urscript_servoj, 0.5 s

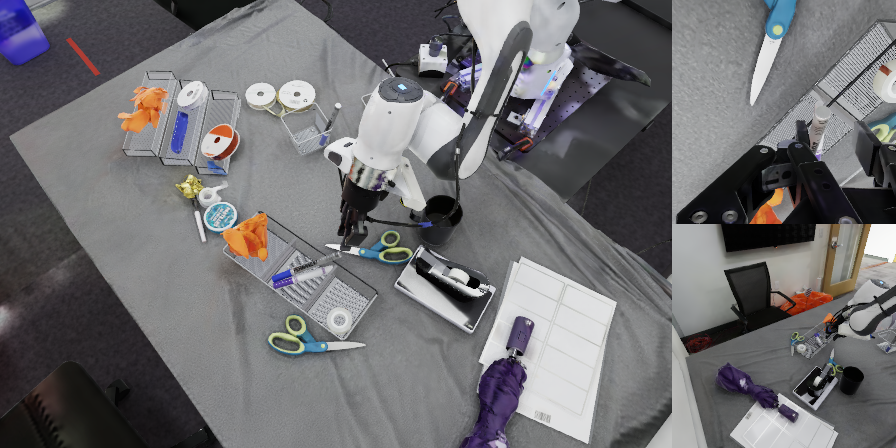R joints 8 32 -2 -117 15 172 27, 686 59 118, 38 8 -92, 54 79 29, 38. Camera 955 340 950, -30 -34 -89, -75 66 0
servoj([0.1342, 0.5516, -0.0321, -2.0460, 0.2666, 3.0074, 0.4778])
rq_move(145)

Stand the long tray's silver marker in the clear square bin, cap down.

servoj([0.1314, 0.5591, -0.0304, -2.0338, 0.2707, 3.0020, 0.4632])
